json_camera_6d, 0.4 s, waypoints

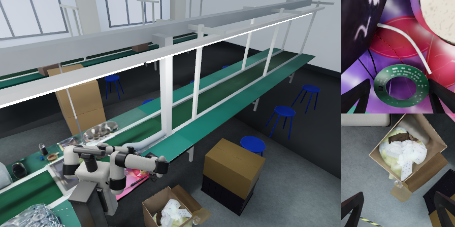R -121 494 1579, 0 84 54, 16 -53 83, 89. L -317 473 1878, 4 81 59, -22 58 -78, 71. Camera 1439, 0 -83 -55
{"right": {"position": [-0.121, 0.494, 1.579], "rotation": [-0.987, -0.085, 0.134, 0.158, -0.533, 0.831], "gripper": 0.089}, "left": {"position": [-0.317, 0.473, 1.878], "rotation": [0.973, 0.097, -0.208, -0.225, 0.583, -0.781], "gripper": 0.071}}

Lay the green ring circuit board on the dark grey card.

{"right": {"position": [-0.121, 0.494, 1.579], "rotation": [-0.987, -0.084, 0.134, 0.158, -0.532, 0.832], "gripper": 0.089}, "left": {"position": [-0.315, 0.474, 1.877], "rotation": [0.973, 0.097, -0.208, -0.225, 0.581, -0.782], "gripper": 0.055}}
